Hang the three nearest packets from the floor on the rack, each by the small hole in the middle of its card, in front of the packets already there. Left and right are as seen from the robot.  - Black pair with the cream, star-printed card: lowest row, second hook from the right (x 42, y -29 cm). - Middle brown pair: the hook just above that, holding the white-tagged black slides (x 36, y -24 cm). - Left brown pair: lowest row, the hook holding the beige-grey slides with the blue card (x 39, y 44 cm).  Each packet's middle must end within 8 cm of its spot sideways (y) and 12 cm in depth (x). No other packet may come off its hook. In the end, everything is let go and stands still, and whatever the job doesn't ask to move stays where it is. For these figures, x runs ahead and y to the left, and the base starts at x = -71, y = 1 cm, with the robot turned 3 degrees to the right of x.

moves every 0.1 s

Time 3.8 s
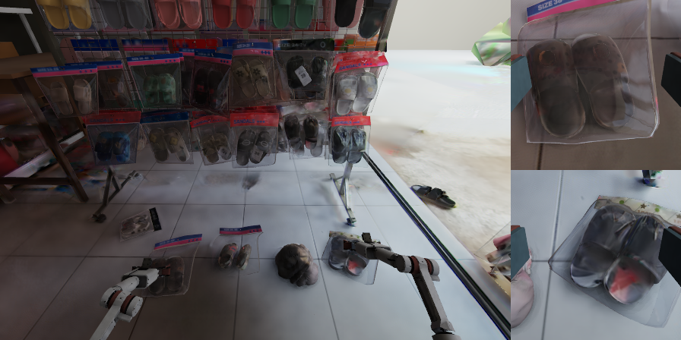C533 R601694404501566575600500499078e605656257 L398709385498568573600502501079e395659238 E500534

B505500501
R500498501 L499498501 B510500498
R500498501 L499498502 B515501496
B518501495
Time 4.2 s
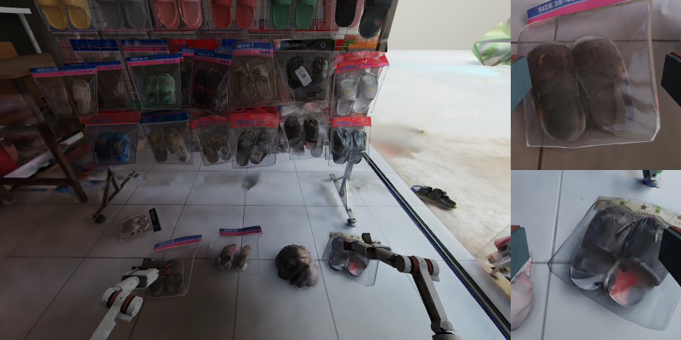C533 R601695404501566575600500499078e605656257 L398709385498568573600502501079e395659238 E500534

B519501495
B519501494
B519501494
B519502494
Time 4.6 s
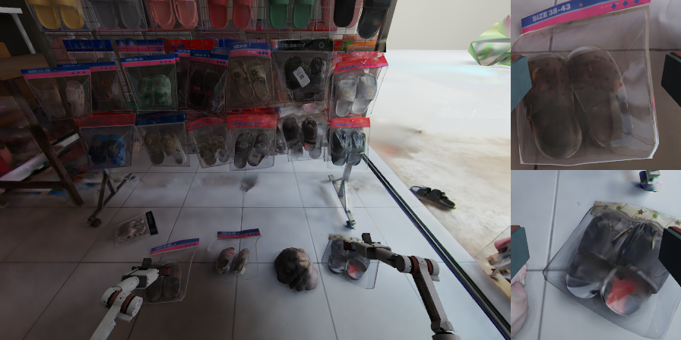C533 R604694405502566575600500498078e607656258 L401709387499568573600502500079e397658240 E500534

B520502494
B520502494
B520502494
B520502494
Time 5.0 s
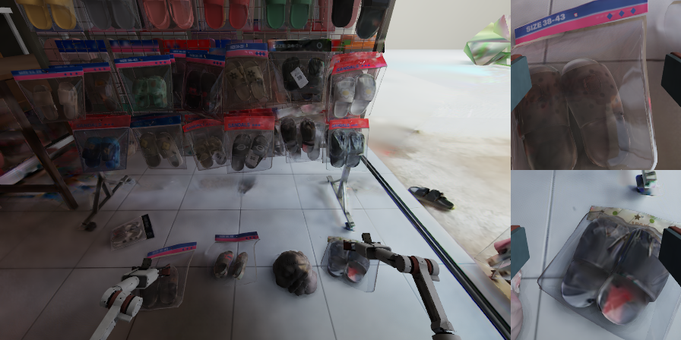C533 R601694402503566575600500496078e601655255 L398709388500568573600502498079e392658241 E500534

B519502494
B519502494
B519502494
B519502494
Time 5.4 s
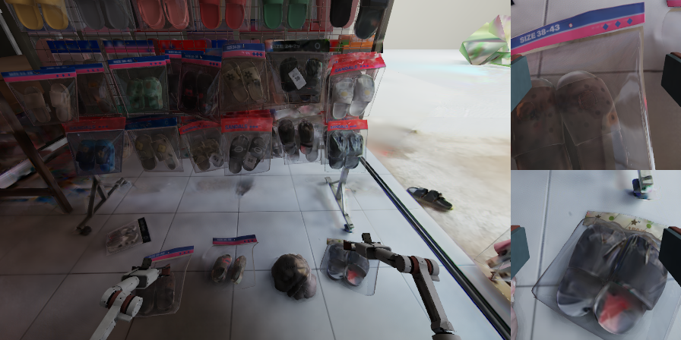C533 R602693405502566575600500498078e605655258 L400708387499568573600502500079e396657240 E500534

B519502494
B519502493
B519502493
B520502494
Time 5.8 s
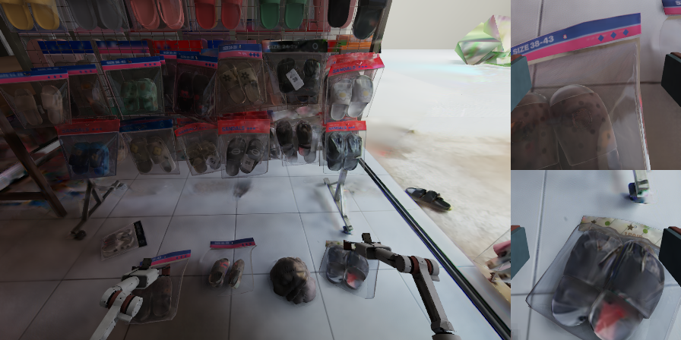C534 R605695403502566575600500497078e606656256 L402710387499568573600502499079e397659240 E500534

B520502494
B520502494
B520502494
B519502494
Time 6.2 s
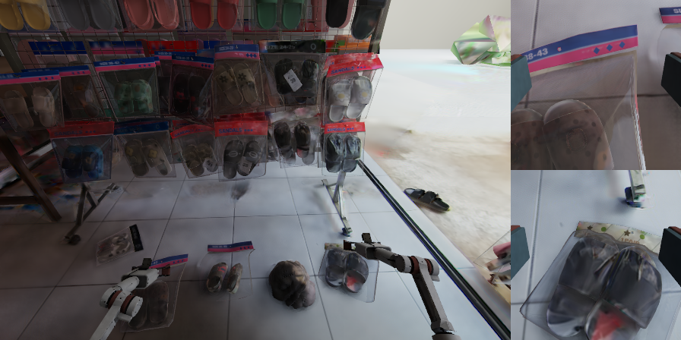C534 R606695403502566575600500498078e609657256 L403710385499568573600502500079e400660238 E500534

B519502494
B519502494
B519502494
B519501494
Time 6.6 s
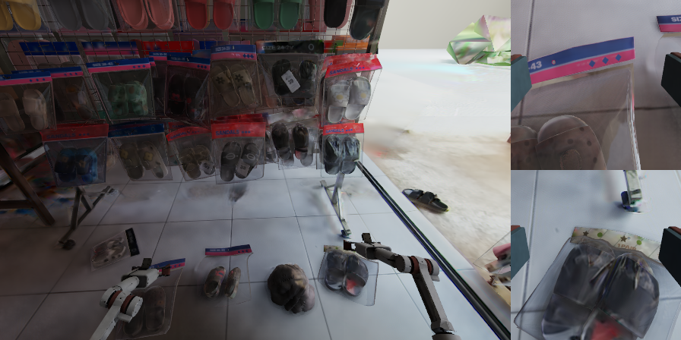C534 R604694405500566575600500500078e610655258 L402709383497568573600502502079e401658236 E500534

B519501494
B519501494
B520501494
B520501493
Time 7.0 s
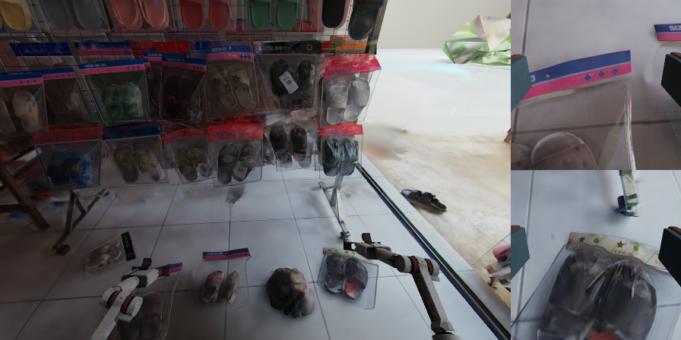C534 R608696401502566575600500497078e609658254 L405711385499568573600502499079e399661238 E500534

B520501494
B520501494
B519501494
B519500494
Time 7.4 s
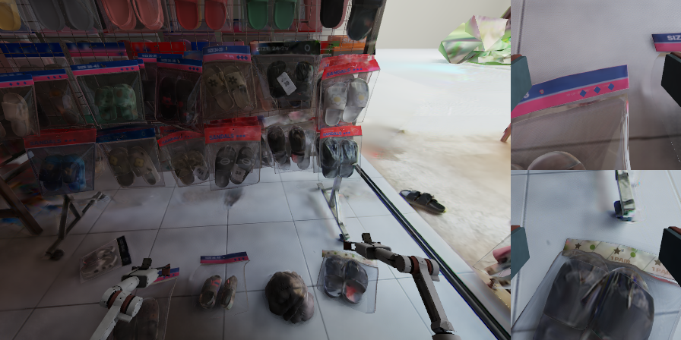C533 R602693403503566575600500497078e603654256 L399708388500568573600502499079e393657241 E500534

B519500494
B519500494
B520500494
B520500493
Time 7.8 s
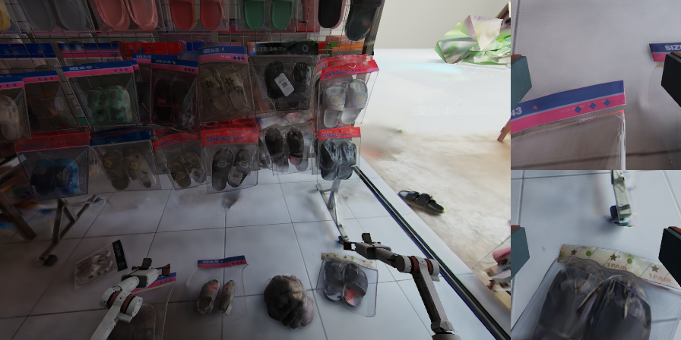C534 R603697404503566575600500496078e602659257 L399712391500568573600502498079e393662244 E500534

B520500493
B520500494
B519500494
B519500494
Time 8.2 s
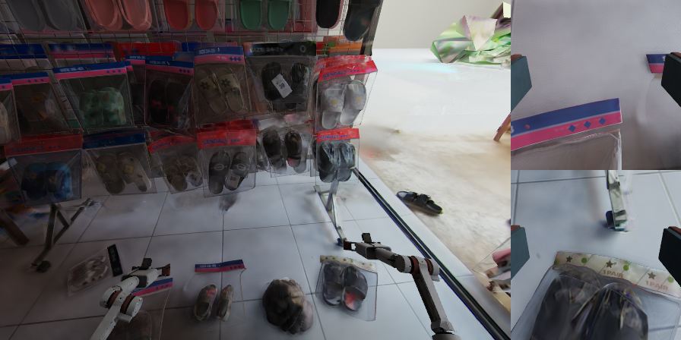C533 R603694405502566575600500498078e605655258 L400709388499568573600502500079e396658241 E500534

B519500494
B519500494
B520501494
B515500495
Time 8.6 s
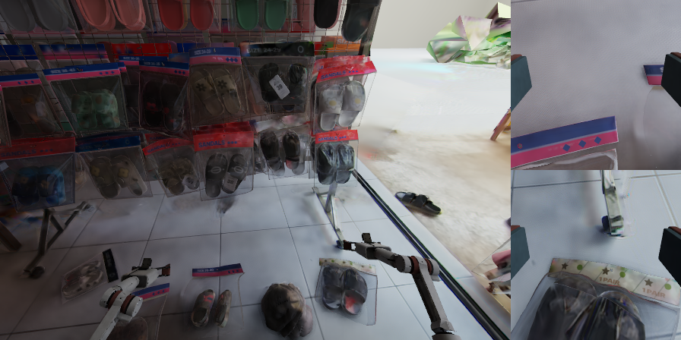C533 R603691405502566575600500497078e604652257 L400706388499568573600502499079e395655241 E500534

B510500497
B505500499
hold
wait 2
R494505499498500501500e500499503
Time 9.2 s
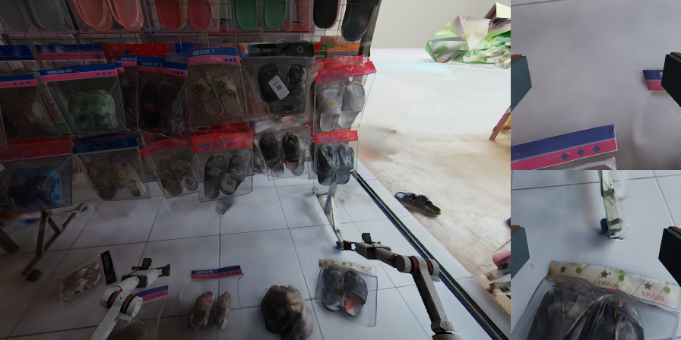C534 R604697401502567575600500497078e606658255 L402712384499568573600502499079e397661238 E500534

R479518495492501505500e500498511
R464533488484503509500e500495521
R457541481479505510500e500493529
R460542473476507508500e500490533
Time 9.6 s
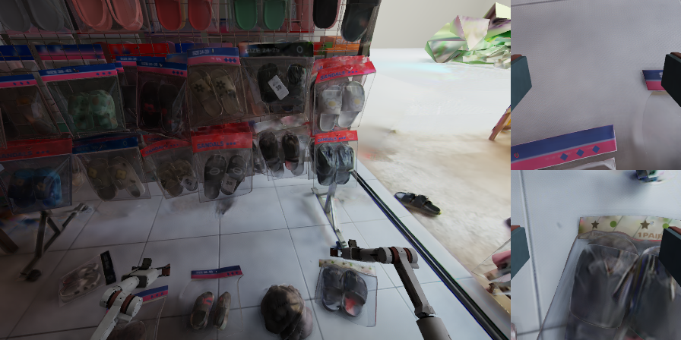C534 R589713393497584554599512488078e606656263 L402712384499568573600502499079e397661238 E500534

R470539466474510504500e500488536
R484531464475513500500e500487535
R496520468479513496500e500487531
R503512475484510495500e500489524
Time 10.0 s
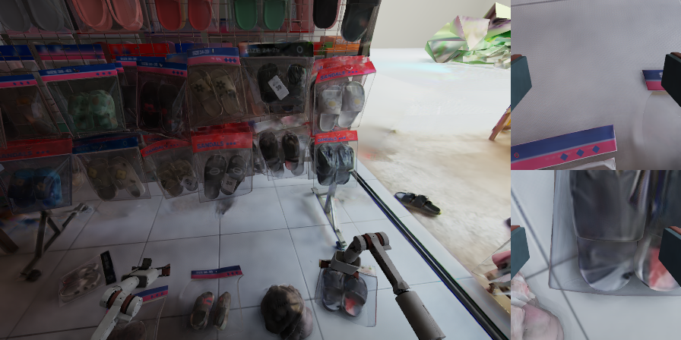C534 R584725378504598521594504466078e607651276 L402712384499568573600502499079e397661238 E500534

R503505486491506496500e500493515
R502500496497502498500e501497506
hold
hold
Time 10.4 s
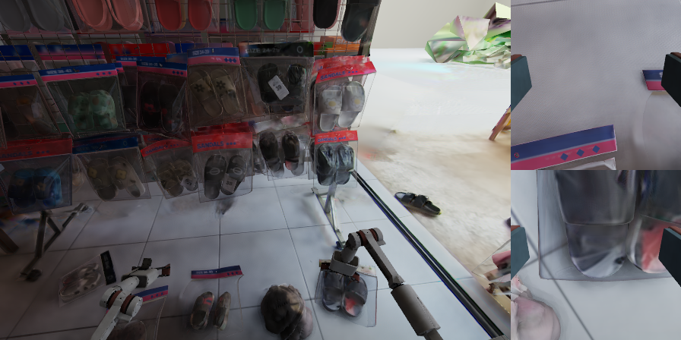C534 R584726375507598516593500462078e607649280 L402712384499568573600502499079e397661238 E500534

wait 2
L509495505501501498500e500500503
L531482520505502494500e500500513
L560464537509504488500e499499525
L587447546511507482500e498497537
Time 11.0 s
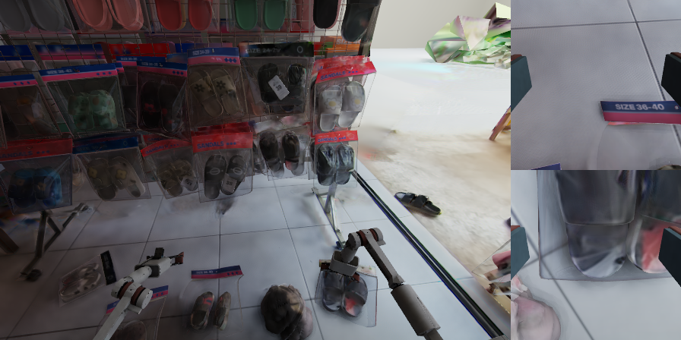C534 R584726375507598516593500462078e607649280 L421701395512560579599487495079e397661246 E500534

L607430548512510478500e498494546
L622418540512512475500e498491553
L629411526510514474500e498487556
L630410508508517475500e498482558
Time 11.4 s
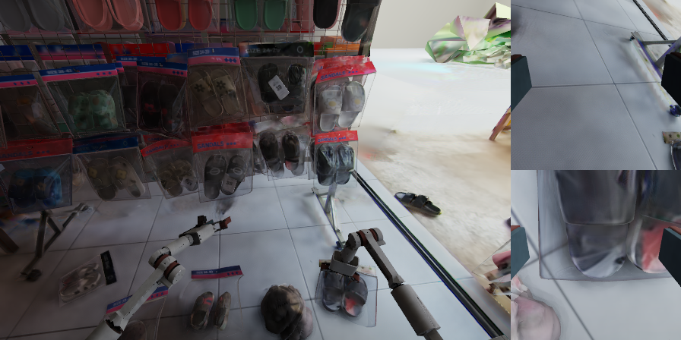C534 R584726375507598516593500462078e607649280 L475665409547536581584452473079e396656268 E500534

L624414491505519476500e499479556
L613425475501520479500e500476553
L600436465499519482500e500474549
L581452461498517486500e500475542
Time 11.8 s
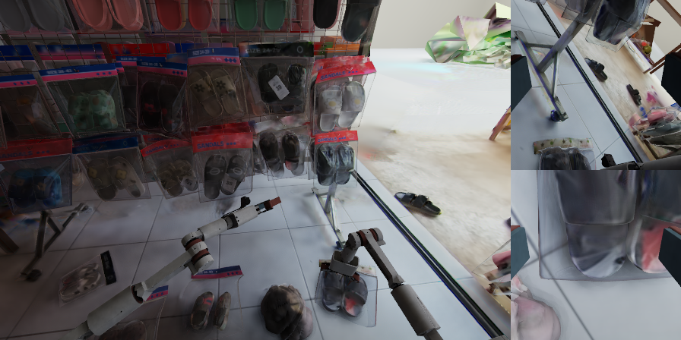C534 R584726375507598516593500462078e607649280 L518637399573517566557431455079e396648288 E500534

L562467463497515491500e500478533
L542479471497511494500e501483524
L523488482498506497500e500490514
L507496494e500496505
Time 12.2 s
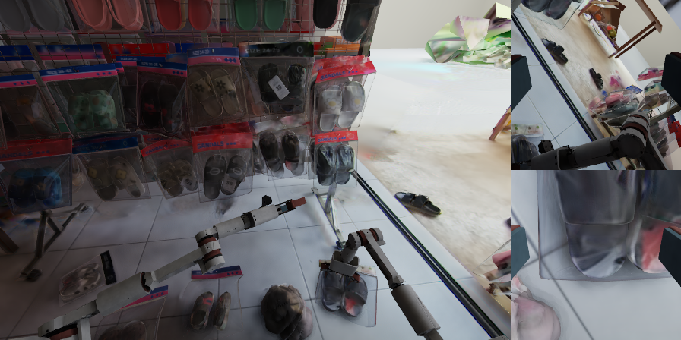C534 R584726375507598516593500462078e607649280 L537627385585511551541424450079e397640298 E500534

hold
hold
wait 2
L502499510502498503500e506497505
L504493537508494511500e520486519
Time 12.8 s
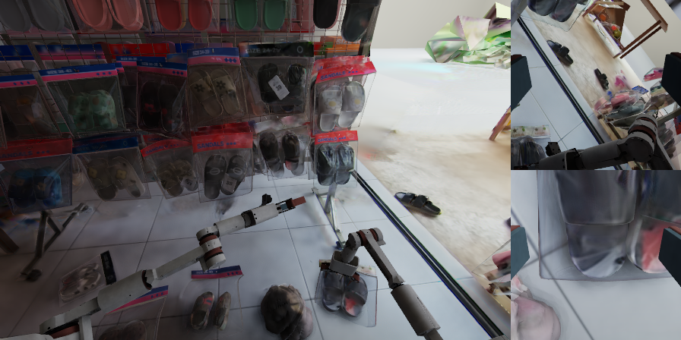C534 R584726375507598516593500462078e607649280 L537627387584513553543425450079e397640299 E500534

L505480568516489520500e536470535
L502458588521483526500e549454545
L496435592523479529500e557441546
L491415581523478528500e558434539
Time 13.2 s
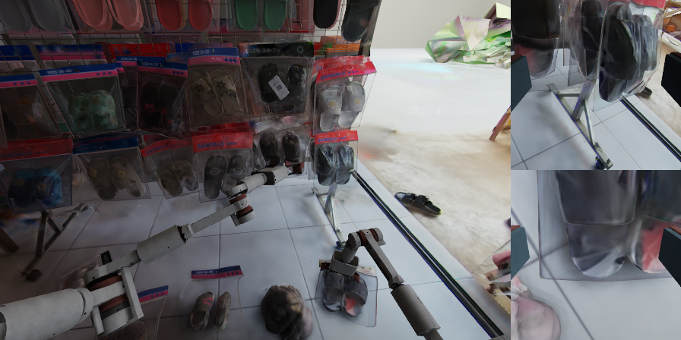C534 R584726375507598516593500462078e607649280 L536613423560523576578465448079e417622316 E500534

L489407562520479523500e553435529
L490417539516483517500e542445518
L495445518510489510500e526466508
L500477505504496504500e511486503
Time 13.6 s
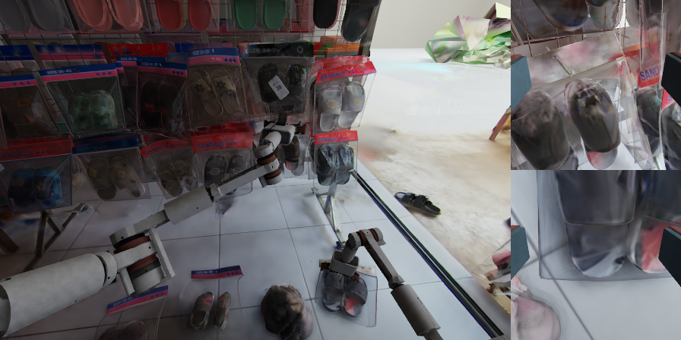C534 R584726375507598516593500462078e607649280 L532579442533514593594499467079e435599325 E500534

L501495500
hold
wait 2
R499511501e503499501
R500532503e507497505
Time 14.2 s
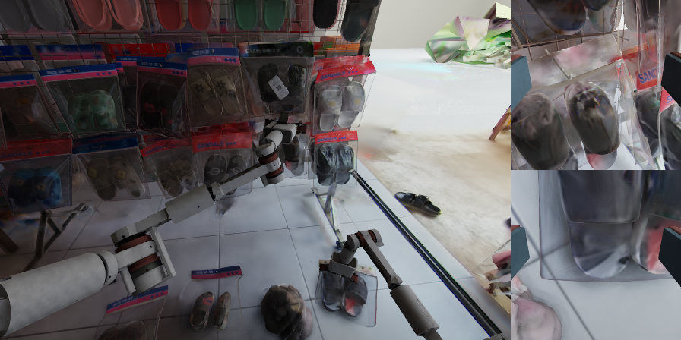C534 R583728375506599516593500463078e607649280 L532578442532514594595500467079e436599325 E500534

R503535502e508496505
R504516500e505498502
R502502500
hold
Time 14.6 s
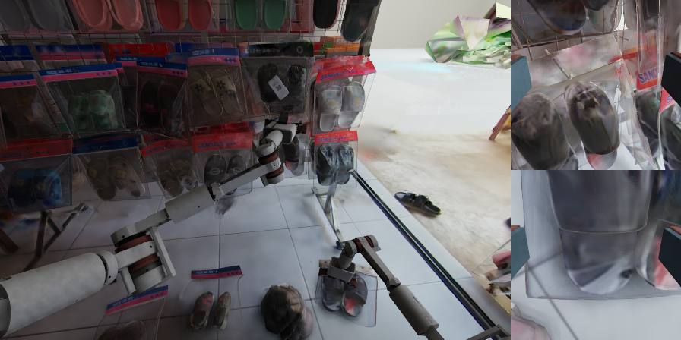C534 R584737376507599516593500463078e609648282 L532578442532514594595500467079e436599325 E500534

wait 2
R501506501
R501512502
R501514502
R501513502
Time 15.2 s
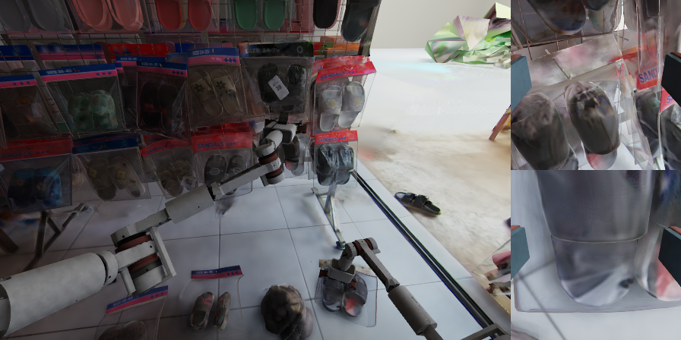C534 R585741377507599516592499462078e608648282 L532578442532514594595500467079e436599325 E500534

R501513501
R500507500
R500506501
R501509502
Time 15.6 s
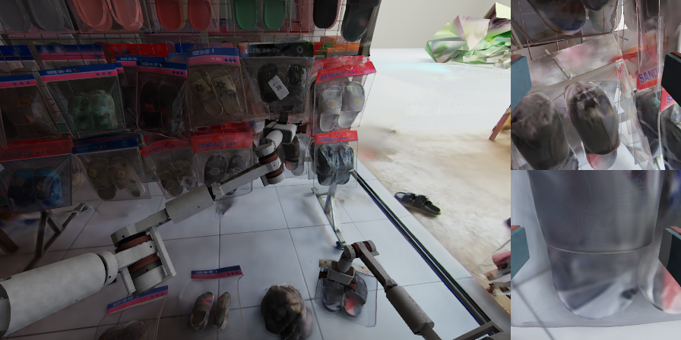C534 R586745377507599516592499462078e607648283 L532578442532514594595500467079e436599325 E500534

R500509501
R500505500500500500460
R500501499500500500460
R500500500500500500460
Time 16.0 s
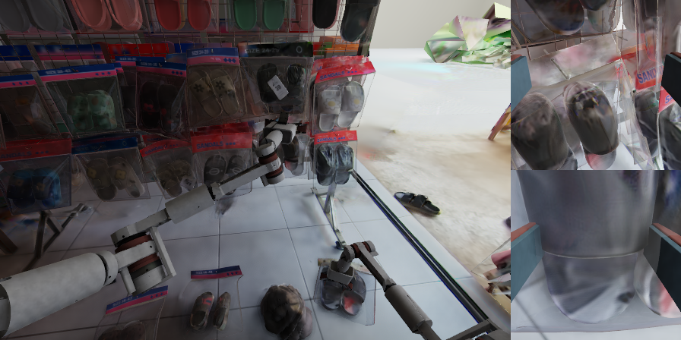C534 R586746379507598516592499462063e606647284 L533578442532514594595500467079e436599325 E500534

R500501500500500500460
R500501499500500500460
R500500499500500500460
R500494499
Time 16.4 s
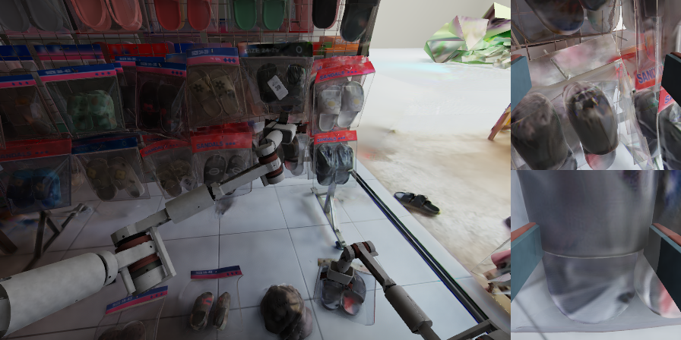C534 R586746378507598516592500462063e606647284 L532578442532514594595500467079e436599325 E500534

R500489500
R500487501
R500486501
R500485501
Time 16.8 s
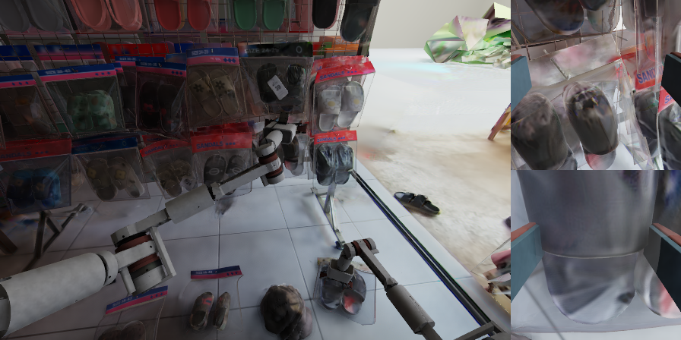C534 R584741377507599516593500462063e608648283 L532578442532514594595500467079e436599325 E500534

R501487500
R501493501
R500498501
hold
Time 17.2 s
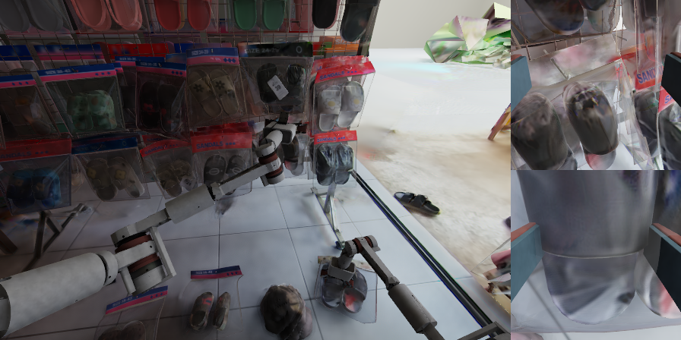C534 R585739378507599516593500462063e608648283 L532578442532514594595500467079e436599325 E500534

hold
R499497502501499500490e501501499
R496490509505497499490e502502496
R491481517510494497490e502504492
R484470522515492496490e503506488
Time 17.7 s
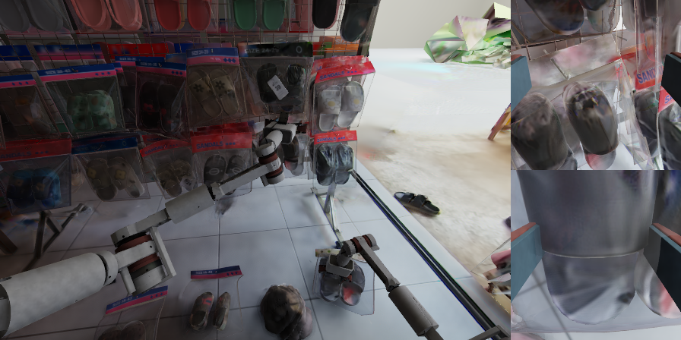C534 R583734382508597524594500466063e609648281 L532578442532514594595500467079e436599325 E500534

R476459523519490495490e504508484
R468449522522489495490e505508482
R459438518524487497490e505508481
R452429510525486498490e505509479
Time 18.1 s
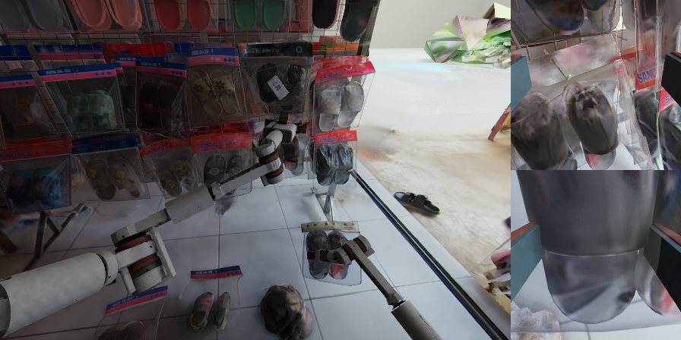C534 R567707393507580560599502486063e611652273 L532578442532514594595500467079e436599325 E500534

R446422500525486499490e505508479
R443418490525486501490e505507479
R445417480524487502490e506507479
R450420472522488503490e505506480
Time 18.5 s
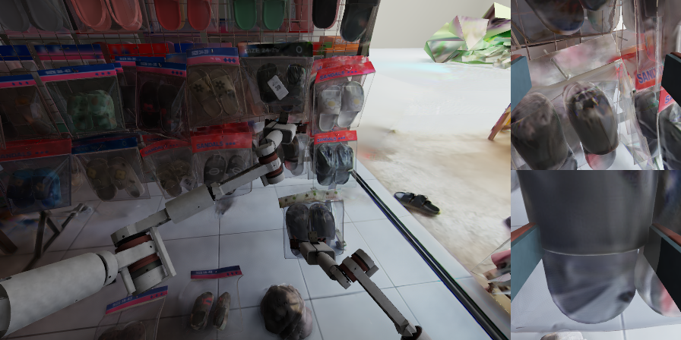C534 R546675390493555583600505505063e613655265 L532578442532514594595500467079e436599325 E500534

R456427468520489504490e505505482
R466439468516491504490e504504485
R476455474511494503490e502502490
R487474485506497501490e501501495
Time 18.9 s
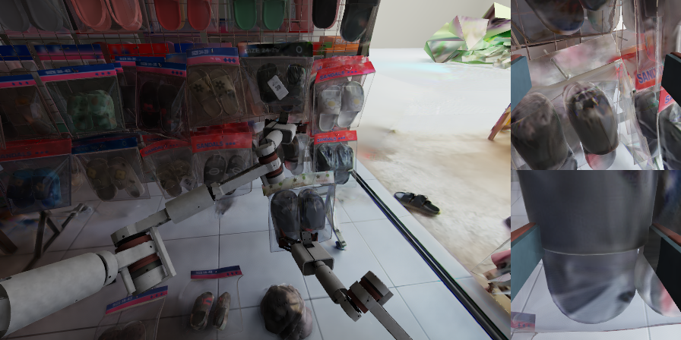C534 R530648377479532592598507520063e614657258 L532578442532514594595500467079e436599325 E500534

R495491494e500500498
R499499499
hold
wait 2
R498498507e499498507
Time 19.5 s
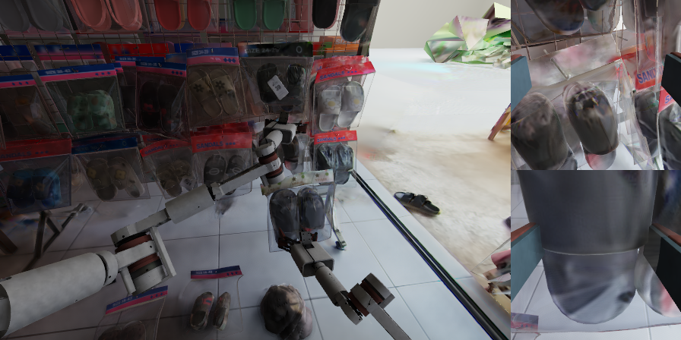C534 R529647377478531592598506521063e614656260 L532578442532514594595500467079e436599325 E500534

R494495529e496493526
R490488554500499499490e491485549
R488478572e487475566
R488465582e485464573
